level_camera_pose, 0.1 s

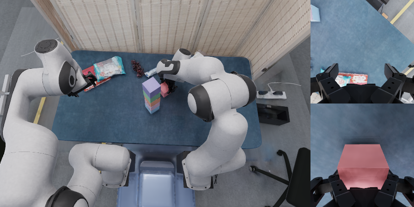R 73 1050 512, -27 94 -21, 59 -1 -81, 66. L -339 758 359, 0 100 1, -81 0 -59, 85. Camera 1123, 0 93 36, 100 0 0
R518763378473594479559499419066 L415689340500600501419500441085

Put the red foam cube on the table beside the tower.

R518764378472594480559500419026
